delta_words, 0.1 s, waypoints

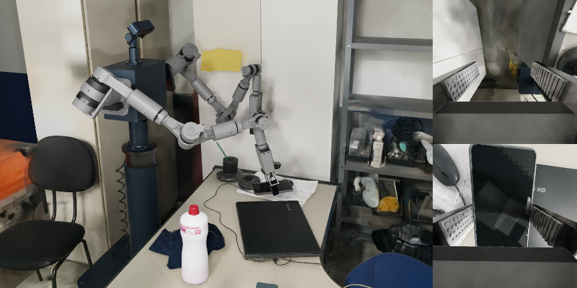R 230 802 1660, 26 96 9, 17 4 -98, 78. L 195 727 2183, -1 100 2, -35 2 -94, 81. Camera 877, 0 34 94, 100 0 0

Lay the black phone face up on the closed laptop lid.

R left 14 down 22 near 67 tipnear 3 cw 14 tipleft 4 close 41 L right 2 up 2 away 1 tipaway 0
